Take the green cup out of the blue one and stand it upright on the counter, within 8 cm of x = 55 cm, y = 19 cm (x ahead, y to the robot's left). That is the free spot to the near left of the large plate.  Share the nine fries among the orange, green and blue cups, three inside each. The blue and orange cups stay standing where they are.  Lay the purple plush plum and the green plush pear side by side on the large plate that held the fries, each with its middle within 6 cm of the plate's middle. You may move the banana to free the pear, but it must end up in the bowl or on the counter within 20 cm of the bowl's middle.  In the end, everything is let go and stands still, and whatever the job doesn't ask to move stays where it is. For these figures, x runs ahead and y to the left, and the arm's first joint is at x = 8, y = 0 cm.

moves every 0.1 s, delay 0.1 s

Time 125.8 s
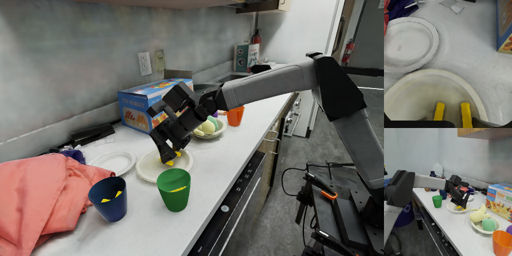C527 R477591374434568532542497591068

R500501500500501499493
hold
R500498501
R500497501
R500496501
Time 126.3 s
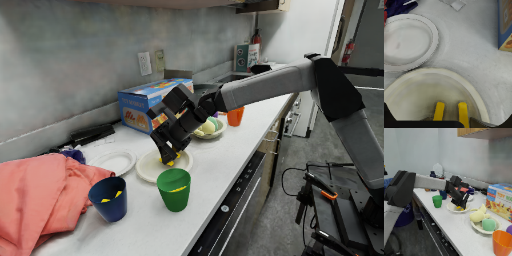C527 R477593374435569532542497591061

R500496501
R500498501
R500500500
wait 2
R501501501500500500468
R501501501500500500468
R501501500500500500481
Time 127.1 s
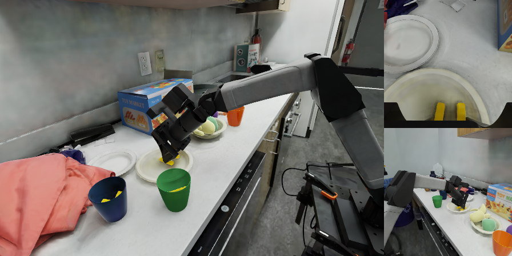C527 R477592374435569532542497591038

hold
hold
hold
hold
hold
R500501500500500500480
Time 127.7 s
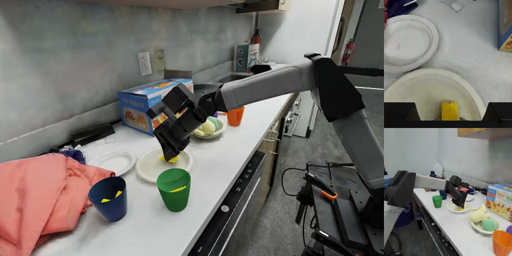C527 R477592374435569532542497591030

R500501500500500500480
R500501500500500500490
R500501500500500500491
R500501500500500500491
R500501500500500500491
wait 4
R500484500500500501490
R499468501501500502490
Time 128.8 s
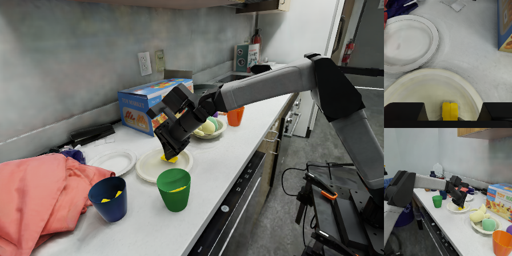C527 R477592374435569532542497591020

R500442503502501505490
R500417504502501508490
R510404513502503509490
R524401519502505508490
R546419532500509504490
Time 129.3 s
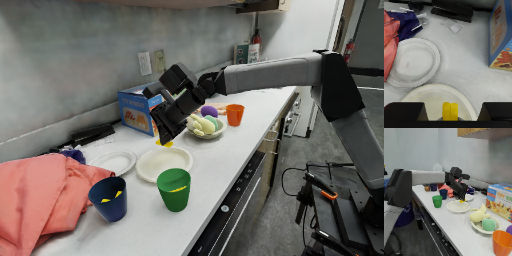C527 R474576376431564534543498590020

R563435542498512501490
R572455547496514498490
R573468548495514497490
R571477545494513496490
R569482541494512496490
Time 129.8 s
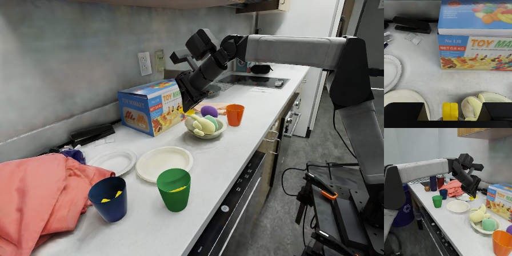C527 R496560398439565546560499580020

R569484538493511496490
R568483538494511496490
R567479538495511497490
R564474539497510498490
R557478537497509497490
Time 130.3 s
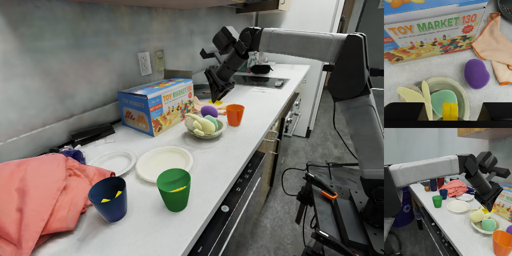C527 R523560419455572552576500565020

R551489533495507496490
R540508524492505493490
R534521514488503491490
R522525502488500492490
R513522494489498493490
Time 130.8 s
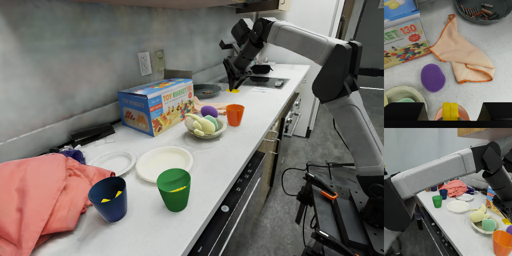C527 R541558437466575556585500552020

R507512488492496495490
R502503489495496498490
R501498492498497499490
R501494493499497500490
R501494494499497500490
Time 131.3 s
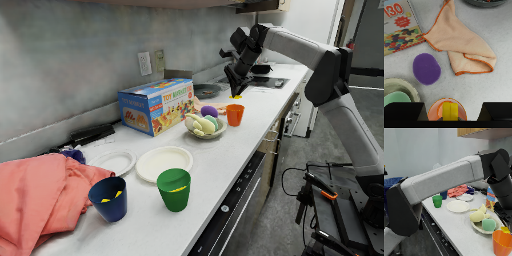C527 R543563436470581550585499552020

R501494494499497500490
R500494495
R500497497
R500501498
R500502499
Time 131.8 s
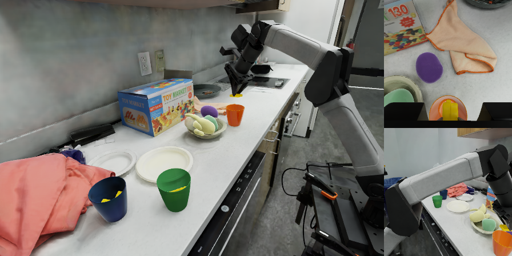C527 R543562434468581549584500554020

hold
hold
hold
hold
hold
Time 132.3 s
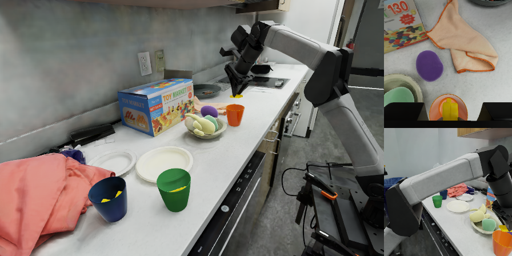C527 R543562434468582548584500555020

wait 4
R497510501499500499490
R494519502497499498490
R494527502496499497490
R494532502495499497490
R494533500495499497490
R493530502496499497490
R493525503497499498490
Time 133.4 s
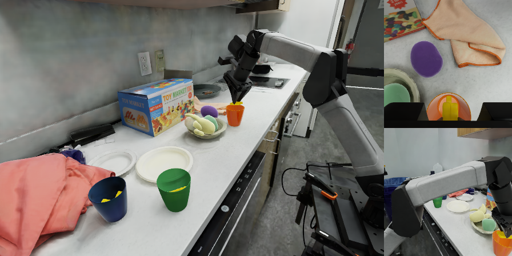C527 R544571433472586543584500555020

R493522503
R494516502
R494509502
R493498503503499502490
R493493504504499503490
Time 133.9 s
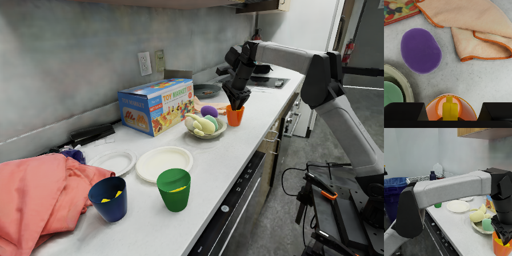C527 R544579433475589538584500555020

R493493503503499502515
R493493503503499502515
R494494503503500502512
R495497502
R498498502
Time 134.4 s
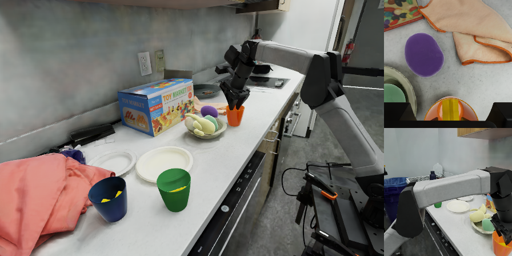C527 R542578434474588539583500555034

hold
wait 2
R502486499502501501500
R502472499504500503500
R501450499510500507500
R501436498513499509500
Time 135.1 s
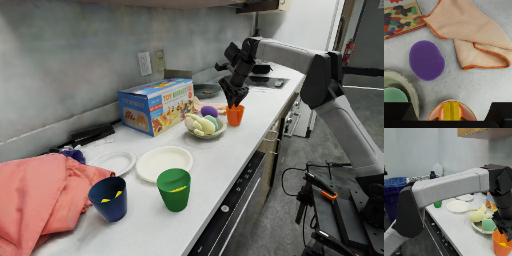C527 R541574435471585544583500556033

R490449502513491510540
R477457509516483513540
R468473515516476513528
R462486520515473512506
R464497520513474510500
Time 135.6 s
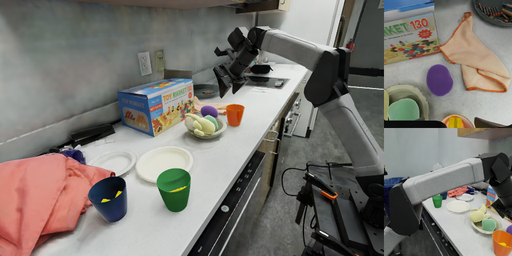C527 R534562439454573550575501567075

R467507520510477508500
R476518515505483504500
R485524511501488501500
R493518507500493499500
R498508505501496500500
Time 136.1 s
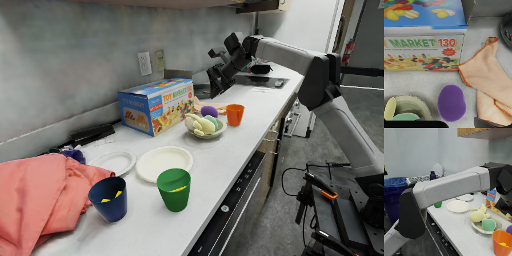C527 R524565443438565543558501582074

R500501504
R502501503
R503502502
R503503502
R504503502
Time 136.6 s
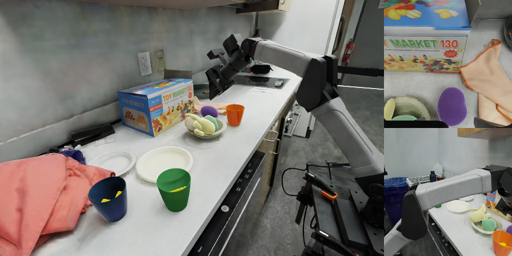C527 R522565444436564543556500583074

R504503501
R503502500
R501502499
R500498499
R499496499
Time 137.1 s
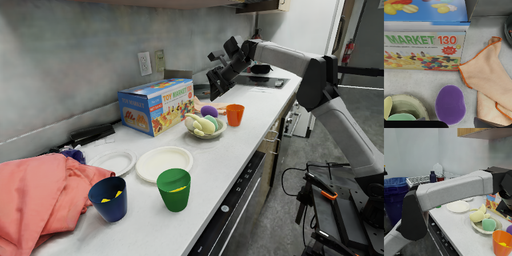C527 R524567445437565542556500583074

R500496499
R499496499
R500496499
R499496499
R500496499
R500497499
R500497500
R500497500
R500497500
R500497500
R500498499
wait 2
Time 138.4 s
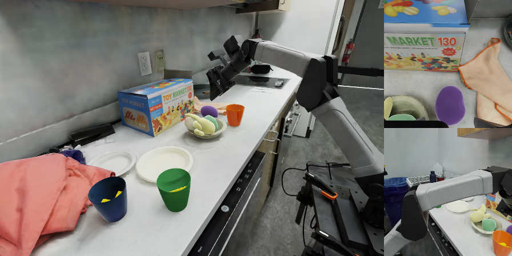C527 R523566445437565542556500583074

hold
R490506506501500501500
R479513512503500503500
R476523517503500503500
R473541518501500502500
R477554515498501499500
R483558511496501498500
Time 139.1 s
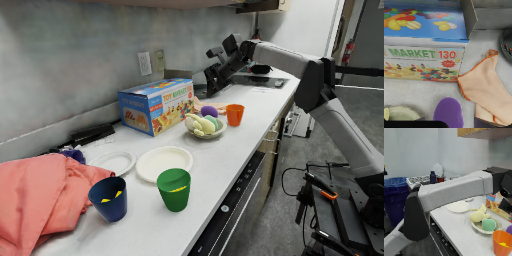C527 R519565448433559546555497584074

R488551508495502498500
R491546507495502498500
R493541507496502498500
R494542505496502497500
R495545504495502497500
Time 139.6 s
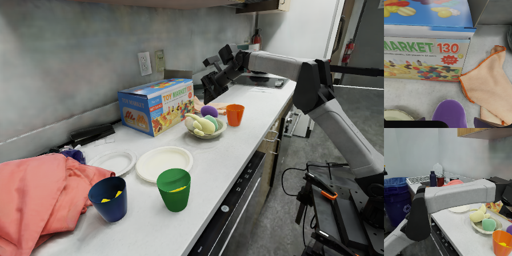C527 R517573450433560545554498584074

R495543503494502497500
R495539503495502497500
R495537503495502497500
R495539503495502497500
R496541502495502497500
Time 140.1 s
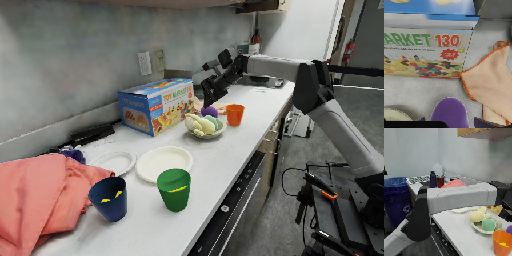C527 R517577450434561544554499584074

R496539502495502497500
R496537502495502497500
R496532502496502497500
R496531502496502497500
R496531502496502497500
R496531502496502497500
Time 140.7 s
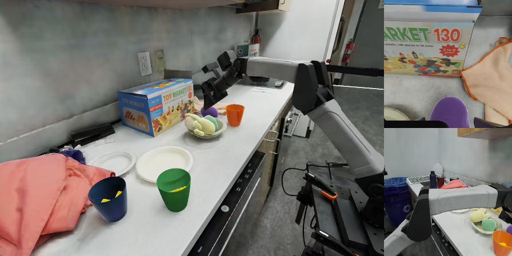C527 R516579450434562543554499584074

R497528501496502498500
R498518501498501498500
R500506501
R501499502
R501497502
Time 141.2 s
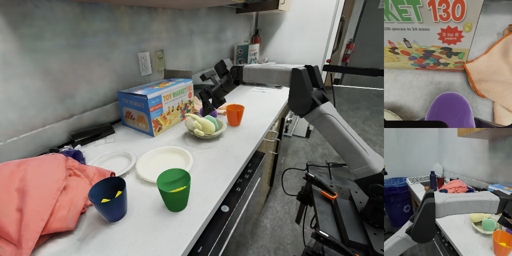C527 R515587450436565541555501584074

R501498501
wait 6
R501498499
R501498499
R501498499
R500496500
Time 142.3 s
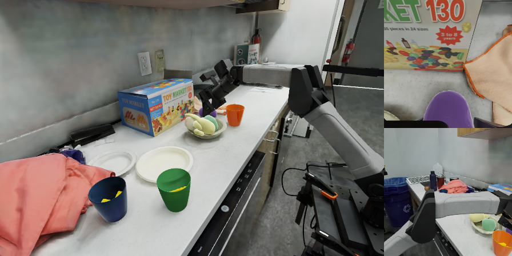C527 R515588450436565541555501583074

R500495500
R500495500
R500495500
R500495500500500501477
R500495500500500501477
R500495500501500501488
